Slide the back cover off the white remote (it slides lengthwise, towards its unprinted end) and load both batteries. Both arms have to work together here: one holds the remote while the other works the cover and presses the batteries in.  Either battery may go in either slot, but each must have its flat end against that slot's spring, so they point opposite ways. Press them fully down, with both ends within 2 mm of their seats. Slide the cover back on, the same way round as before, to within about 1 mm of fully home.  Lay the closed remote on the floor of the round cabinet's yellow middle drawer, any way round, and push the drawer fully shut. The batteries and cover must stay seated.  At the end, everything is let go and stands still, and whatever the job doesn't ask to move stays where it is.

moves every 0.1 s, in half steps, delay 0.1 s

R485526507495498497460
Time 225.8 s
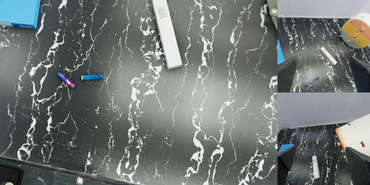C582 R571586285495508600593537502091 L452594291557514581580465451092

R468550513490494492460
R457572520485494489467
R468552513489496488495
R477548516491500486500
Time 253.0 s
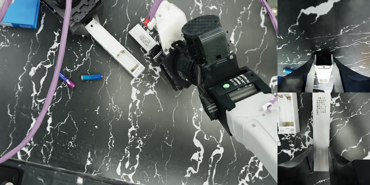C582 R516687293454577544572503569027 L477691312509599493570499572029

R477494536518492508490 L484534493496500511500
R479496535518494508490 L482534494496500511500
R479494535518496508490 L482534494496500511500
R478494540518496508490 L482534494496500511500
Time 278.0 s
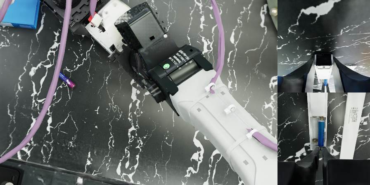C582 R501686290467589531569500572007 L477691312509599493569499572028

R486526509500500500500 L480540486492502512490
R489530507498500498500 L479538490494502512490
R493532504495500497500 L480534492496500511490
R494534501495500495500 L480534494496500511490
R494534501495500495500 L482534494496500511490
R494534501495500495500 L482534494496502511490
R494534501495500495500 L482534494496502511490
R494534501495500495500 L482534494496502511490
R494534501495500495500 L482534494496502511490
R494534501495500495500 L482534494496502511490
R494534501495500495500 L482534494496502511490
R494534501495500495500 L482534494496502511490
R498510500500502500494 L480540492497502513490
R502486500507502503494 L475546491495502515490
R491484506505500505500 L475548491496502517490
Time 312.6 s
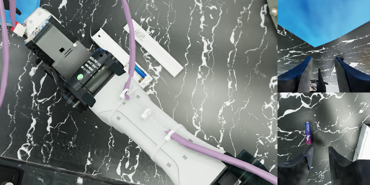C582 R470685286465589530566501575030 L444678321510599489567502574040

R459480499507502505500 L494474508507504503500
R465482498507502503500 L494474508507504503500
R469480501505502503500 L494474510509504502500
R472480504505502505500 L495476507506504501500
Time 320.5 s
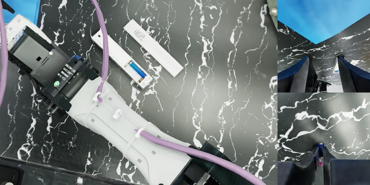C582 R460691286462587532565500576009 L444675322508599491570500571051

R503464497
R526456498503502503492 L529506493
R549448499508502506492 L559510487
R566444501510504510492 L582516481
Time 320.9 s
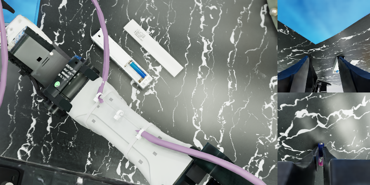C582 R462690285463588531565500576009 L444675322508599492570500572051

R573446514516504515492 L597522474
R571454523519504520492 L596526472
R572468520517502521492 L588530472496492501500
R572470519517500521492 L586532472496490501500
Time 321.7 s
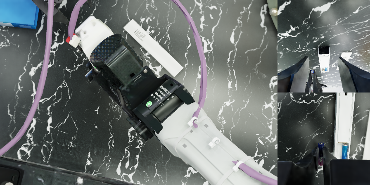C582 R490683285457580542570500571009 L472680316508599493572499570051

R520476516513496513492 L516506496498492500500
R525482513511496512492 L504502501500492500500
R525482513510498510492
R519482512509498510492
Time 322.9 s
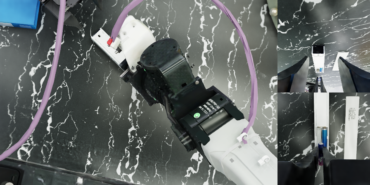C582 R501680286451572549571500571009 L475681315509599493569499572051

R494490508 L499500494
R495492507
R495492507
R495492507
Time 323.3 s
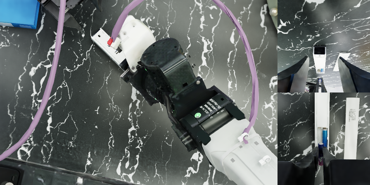C582 R501679286450572549570500571009 L475682315508599492569500572051

R495494505
R497496503
R498496502
R498496502
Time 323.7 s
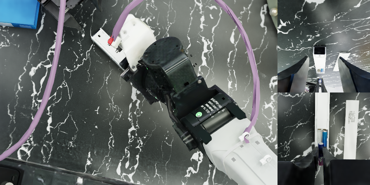C582 R501679287449571549569500572009 L475682315508599492569500572051

hold
hold
hold
hold
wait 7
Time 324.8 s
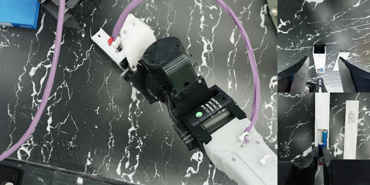C582 R501679287449571549569500572009 L475681315508599493569499572051

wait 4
L506500488
L512500481498502500500
L515498476
L518496480
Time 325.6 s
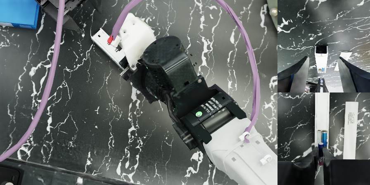C582 R500678287449570549569500572009 L475681313508599492569500572051

L518496480
L515498484
L513498487502498498500
L516500488
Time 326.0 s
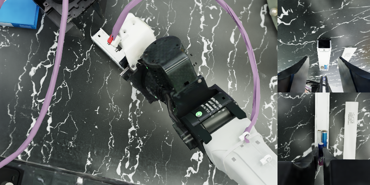C582 R500678287449570549569500572009 L477681309507599491570501571051

L515500495
L513500501
L512500506
L508502506
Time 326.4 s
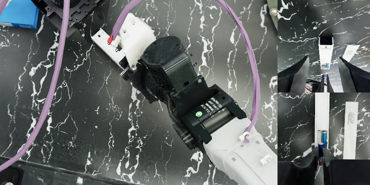C582 R500678287449570549569500572009 L478680308508599491571501571051

L508500506
L507500505
L507500505
L505500503
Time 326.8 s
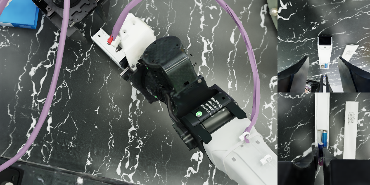C582 R500678287449570549569500572009 L479680308508599491570501571051

hold
hold
hold
hold
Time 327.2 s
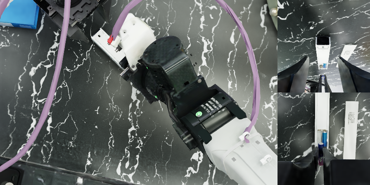C582 R500678287449571549569500572009 L479681308509599492570500572051

hold
L506512492
L513522485500502500500
L513532487
L511534493
L507532505
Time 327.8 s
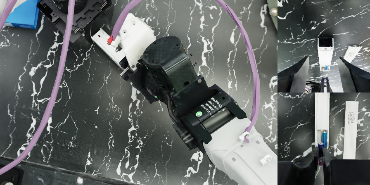C582 R500678287449571549569500572009 L481684305508599491571500571051

L504532507
L502530508
L501526506
L499526504
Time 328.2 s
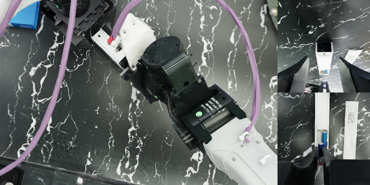C582 R500678287449571549569500572009 L481686306509599493571498571051

L498530502
L496534501
L498534500
L498530502
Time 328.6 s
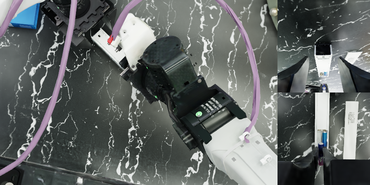C582 R500678287449571549569500572009 L481687306510599494571497571051

L498528500495500503500
L496526501495500505500
L496526499493500506500
L496526499493500506500
L496526499493500506500
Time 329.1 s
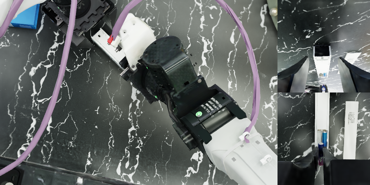C582 R500678287449571549569500572009 L481688307510599494571497571051

L496522499495500503500
L498510502
L501498504
L503496503
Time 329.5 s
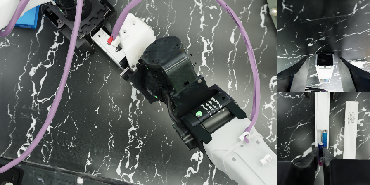C582 R500678287449571549569500572009 L481692306508599491571501571051

L503496503
L501496504
L501496504
L502496502
L502496502
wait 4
L500502500500500500468
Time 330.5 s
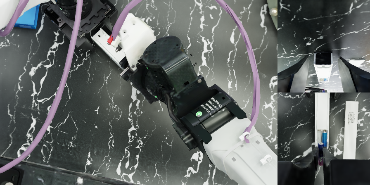C582 R500678287449571549569500572009 L481691306509599492571500571051

L500504500500500500468
L498510500500500502477
L494516499499500504492
L492518500499500506492
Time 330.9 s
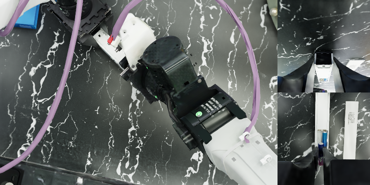C582 R500678287449571549569500572009 L481691306509599492571500571028

L489524498499500506492
L487528497498500509490
L485534497498500511490
L485534497498500511490
L485534497498500511490
L483534498498500511490
L483534498498500511490
L483534498498500511490
L483534496498500511490
L483534496496500511490
L482534494496500511490
L482532494496500511490
R491504506 L484534493496500511490
R484508512502502500492 L484532493498500511490
R481510515 L485532495498500511490
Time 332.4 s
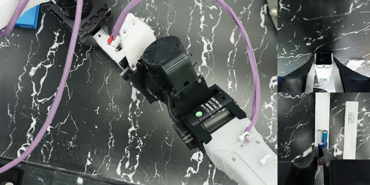C582 R500678287449570549569500572009 L481691306509599491571500571028

R485514514 L483534496498500511490
R484524510 L480534494496500511490
R482526510 L482534494496500511490
R478524513 L482532494496500511490
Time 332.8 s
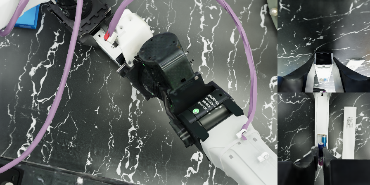C582 R499677289449570550570500572009 L481691306509599491571500571028

R477522516500504500492 L482534494496500511490
R479522515 L482532494496500511490
R484520512 L483534496498500511490
R488518509 L485534495498500511490
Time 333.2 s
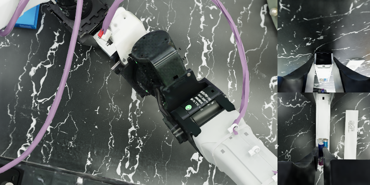C582 R497678290449570550570500572009 L481691306509599491571500571028

R492516508 L485534495498500511490
R492516508 L482532494496500511490
R491516506 L482534494496500511490
R491516506 L482532494496500511490
R493514506 L482532494498500511490
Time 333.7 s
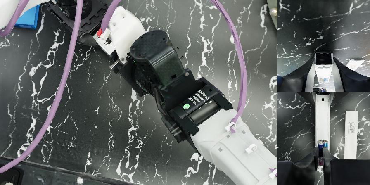C582 R496680291449570551570499571009 L481691306509599491571500571028

R497510503 L483532496498500511490
R498502502 L483534496498500511490
L482534494496500511490
L482534494496500511490
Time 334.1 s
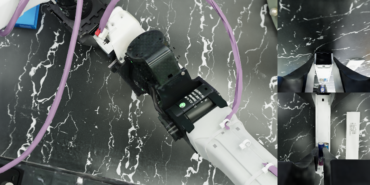C582 R495681291450570551571500570009 L481691306509599491571500571028

L482534494496500511490
L482532494496500511490
R499502496 L482534494496500511490
R499504494 L482532494498500511490
R499506494 L485532495498500511490
R499508496 L484534493496500511490
R503514497 L482532494496500511490
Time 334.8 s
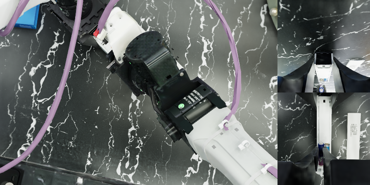C582 R495681291449569551571499571009 L481691306509599491571500571028

R505520497 L482532494496500511490
R505524495 L483532496498500511490
R510526490 L485532495498500511490
R515528484 L483532496498500511490
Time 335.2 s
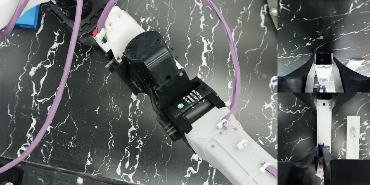C582 R494680292449568552571499571009 L481691306509599491571500571028

R515528484495500497492 L483532496496500511490
R515526484495500495492 L482532494496500511490
R511520487495500497492 L482534494496500511490
R512518489 L485532495498500511490
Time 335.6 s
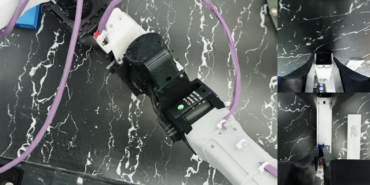C582 R494681291449568552571499571009 L481691306509599491571500571028

R511518487 L483532496498500511490
R511518487 L483532496498500511490
R512518489 L482532494496500511490
R508512492 L482534494496500511490
R503504497 L482532494496500511490
L483532496498500511490
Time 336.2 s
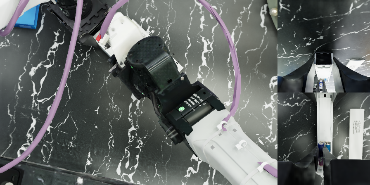C582 R496684290450570551571500571009 L481691306509599491571500571028

L485532495498500511490
L485532495498500511490
R500500500500500500514 L482534494496500511490
R500500500500500500509 L482534494496500511490
R500500500500500500508 L482532494496500511490
L482532494496500511490
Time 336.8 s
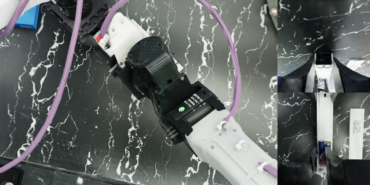C582 R496684290450570551571500571019 L481691306509599491571500571028

L483532496498500511490
L483534496498500511490
R500494500 L485532495498500511490
R500488500 L482534494496500511490
R494486508 L482532494496500511490
R487482515 L482532494496500511490
R482480520 L482534494496500511490
R479478523 L483532496498500511490
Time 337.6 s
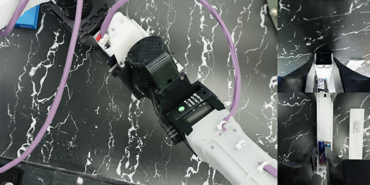C582 R495683290450570551571500571018 L481691306509599491571500571028

R482486520 L483534496498500511490
R485492516 L485532495498500511490
R485492516 L482532494496500511490
R483490516 L482532494496500511490
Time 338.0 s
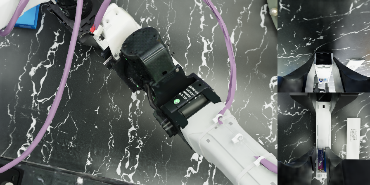C582 R493681293449569551571499571018 L481691306509599491571500571028

R487490513 L482532494496500511490
R492492508 L485532495498500511490
R495496503 L485534495498500511490
R495496503 L483534496498500511490
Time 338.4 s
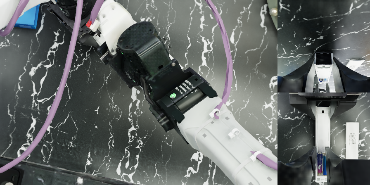C582 R492681295449569551571499571018 L481691306509599491571500571028

R495496503 L482532494498500511490
R495494503 L482532494496500511490
R495494503 L482532494496500511490
R496496501 L482532494496500511490
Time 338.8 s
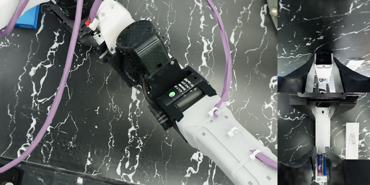C582 R492680295449570551571500571018 L481691306509599491571500571028

L483532496498500511490
L483532496498500511490
L483534496498500511490
L482532494496500511490
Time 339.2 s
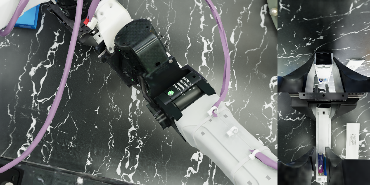C582 R491680295450570550571500571018 L481691306509599491571500571028

L482532494496500511490
L482532494496500511490
R502504500500500500490 L483532496498500511490
R505510495500500500490 L485532495498500511490
R506514492500500500493 L485532495498500511490
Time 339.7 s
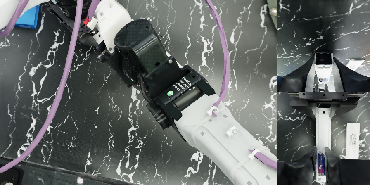C582 R491680295450570550571500571011 L481691306509599491571500571028

R508518490 L482532494496500511490
R508520490 L482532494496500511490
R513520487 L482532494496500511490
R515518484 L483532496498500511490
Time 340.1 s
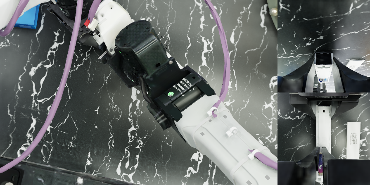C582 R492681294450571550571500571007 L481691306509599491571500571028

R513514487 L483534496498500511490
R510508491 L483532496498500511490
R505498497 L482534494496500511490
R505498497 L482532494496500511490
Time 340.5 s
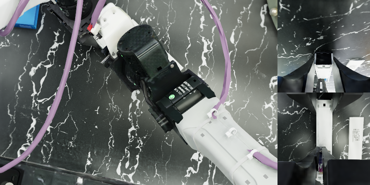C582 R493684293451572549571500571007 L481691306509599491571500571028

R505498497 L482532494496500511490
R505498497 L482532494498500511490
R505496497 L485532495498500511490
R505496497 L483532496498500511490
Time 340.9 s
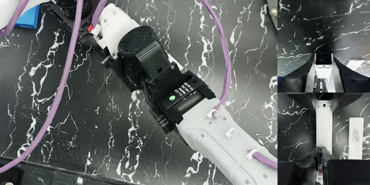C582 R493684293450570550571500571007 L481691306509599491571500571028

R505496497 L482532494496500511490
R505496495 L482534494496500511490
R503498495 L482532494496500511490
R503498497 L482534494498500511490
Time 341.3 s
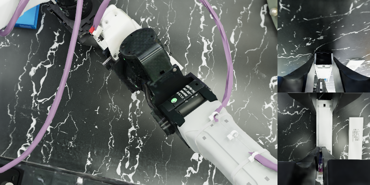C582 R493683293450570551571500571007 L481691306509599491571500571028

R502500498 L483532496498500511490
L484532493498500511490
R505508493497500497500 L478540493497500515490
R509516488493500495500 L473546492496500517490
R515522484490500492500 L470548496498500519490
R518528481488500491500 L467548499500500518490
R516526480488500491500 L466548502501498520490
R516526480490500490500 L464550504501498520490
R516528478488500491500 L466550502501500520490
R517528478488500491500 L466550502501500520490
R523534474485500489500 L466548502501500520490
R529540467482500486500 L466548502501500520490
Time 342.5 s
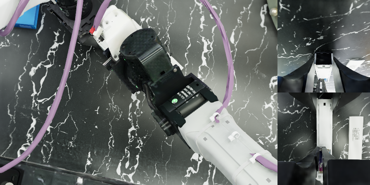C582 R493683292450570551571500571007 L481691306509599491571500571028

R532546462480500484500 L466550502501498520490
R537552457478500483500 L466548502501498520490
R540556452475500481500 L466548502501500520490
R542560449475500479500 L466548502501500520490
R537558457477500481500 L466550502501500520490
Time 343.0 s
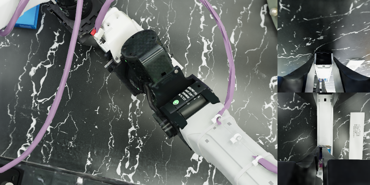C582 R494684291451572549571500571007 L481691306509599491571500571028

R534556461478500483500 L466550502501500520490
R534562459480500484500 L466550502501498520490
R534568459480500484500 L466548504501498520490
R533574458480500484500 L466550502501500520490
R533582456480498484500 L466550502501500520490
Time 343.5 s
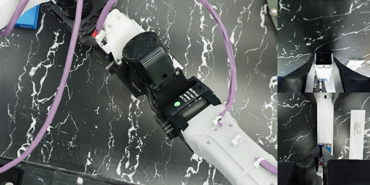C582 R495684290451572549571500571007 L481691306509599491571500571028

R530574460480498486500 L467548501501500520490
R527566465483498488500 L467548501501500520490
R522558470483498488500 L471544500500500518490
R521550475485500489500 L473542498500500516490
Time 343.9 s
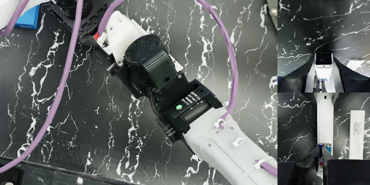C582 R495684290450570551571500571007 L481691306509599491571500571028

R518546480487500489500 L475540498499500515490
R516542482490500490500 L477538497499500515490
R515538484490500492500 L478536495499500513490
R511532487492498494500 L480534494497500513490
R508528490493498495500 L482534494496500511490
R508526492493498495500 L484532493496500511490
R508526492493498495500 L484532493498500511490
R510526491495500495500 L484532493498500511490
R510526491495500495500 L483532496498500511490
R510526491495500495500 L482532494496500511490
R508526492493500495500 L482532494496500511490
R508526492492500494500 L482532494496500511490
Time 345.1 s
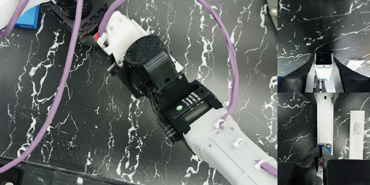C582 R495684290450570551571500571007 L481691306509599491571500571028

R508526492492500494500 L483532496498500511490
R508526492494500493500 L483532496498500511490
R508524492495500495500 L485532495498500511490
R505506497497500497511 L482532494496500511490
R500486500500500500511 L482532494496500511490
R498474500500500500508 L482532494496500511490
R496452509 L485532495498500511490
